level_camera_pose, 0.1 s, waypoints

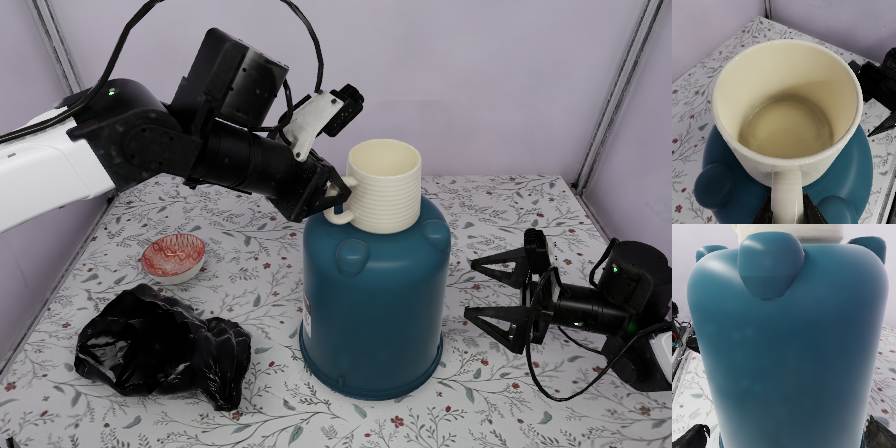R 191 475 424, -95 4 31, 32 2 95, 94. L -3 316 441, 67 59 45, 55 1 -83, 16. Camera 651, -1 64 77, 100 1 0
R548619356405504531532502595094 L499579360567559545555501417016

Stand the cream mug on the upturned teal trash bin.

R548619356405504532532502595094 L499580360566561544555501417000
